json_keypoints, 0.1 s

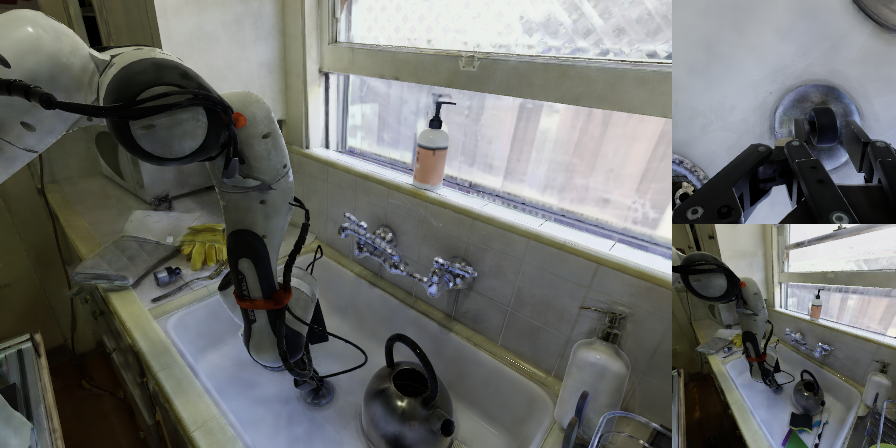R 524 -65 -132, 38 -21 -90, -48 -88 0, 34. Camera 174 -527 575, 59 67 -46, 76 -65 2
{"arm": {"points": [478.1, -39.5, -24.3, 536.7, -41.4, -132.4, 510.5, -88.8, -132.2]}}

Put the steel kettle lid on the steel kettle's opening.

{"arm": {"points": [478.6, -39.7, -31.7, 537.6, -42.5, -139.5, 511.5, -89.5, -139.2]}}
